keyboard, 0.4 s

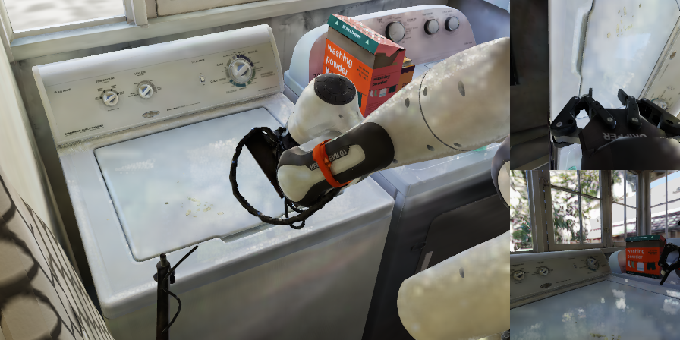R 59 680 839, -21 88 44, -52 -47 71, 63. Camera 774, 0 62 79, 100 0 0

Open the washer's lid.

> a41 f13 s23 i1 e4 j2 x1
